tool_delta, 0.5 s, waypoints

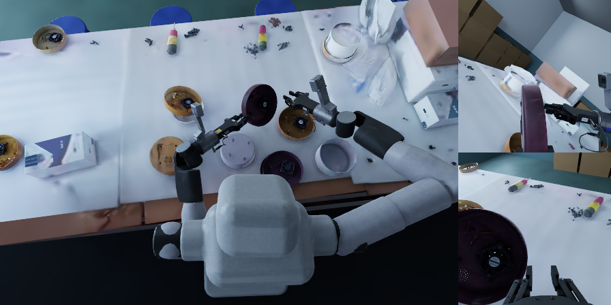R 223 920 552, -61 42 67, 77 11 63, 25. L 42 928 467, 79 7 61, 51 -63 -58, 34. Camera 1136, -2 95 32, 100 2 0

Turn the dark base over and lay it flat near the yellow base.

R497484508500499500501 L506495516497500468466
